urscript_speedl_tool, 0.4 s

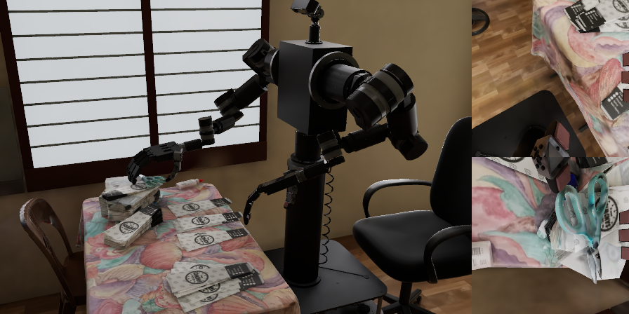R -362 843 2008, -12 49 -86, -92 28 29, 110, tips -36 85 167, 46 204 222, 44 231 198, 45 251 167. L 179 844 1669, -21 72 66, 63 -42 66, 117, tips -33 -92 164, 55 -216 210, 50 -244 186, 47 -261 153. Camera 957, 0 34 94, 100 0 0

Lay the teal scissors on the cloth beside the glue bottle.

speedl(in_tool([0.001, 0.007, 0.008, -0.01, 0.24, -0.28]), a=5) # right
rq_move(68) # right
set_thumb([0.010, 0.007, -0.005]) # right
set_index([-0.108, -0.060, -0.049]) # right
set_middle([-0.113, -0.065, -0.048]) # right
set_ring([-0.111, -0.065, -0.042]) # right
speedl(in_tool([0.000, 0.000, 0.000, 0.00, 0.00, 0.00]), a=5) # left
rq_move(11) # left
set_thumb([0.000, 0.000, 0.000]) # left
set_index([0.000, 0.000, 0.000]) # left
set_middle([0.000, 0.000, 0.000]) # left
set_ring([0.000, 0.000, 0.000]) # left
